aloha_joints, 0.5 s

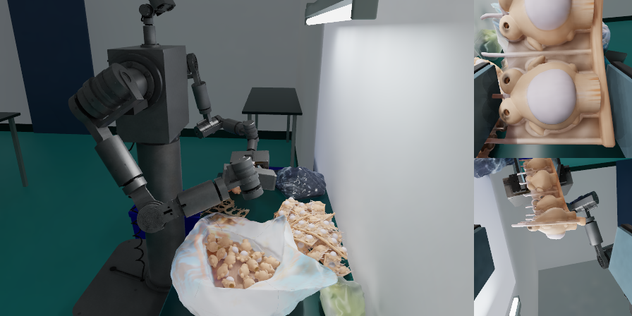R joints 125 -78 65 80 100 -79 -61, 336 -137 283, -13 98 -17, -98 -11 14, 71. L joints -100 -78 137 -92 -87 46 81, 327 39 183, -1 -98 -22, -100 3 -7, 57. Camera 418 -1214 715, -10 93 -34, 99 10 0
[-1.750, -1.365, 2.383, -1.607, -1.522, 0.809, 1.411, 0.70, 2.176, -1.354, 1.138, 1.401, 1.752, -1.379, -1.072, 0.86]

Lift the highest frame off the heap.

[-1.794, -1.300, 2.652, -1.900, -0.843, 0.753, 0.600, 0.19, 2.315, -1.212, 0.934, 1.700, 1.521, -1.329, -0.098, 0.85]
